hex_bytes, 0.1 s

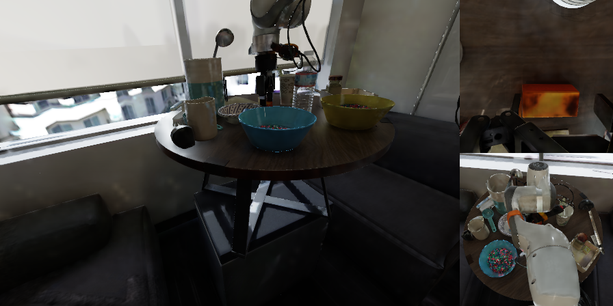R 129 172 696, 4 100 -8, -46 -5 -89, 76. Camera 202, -3 47 88, 100 6 0

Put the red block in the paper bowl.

8007FC7FB800800800275
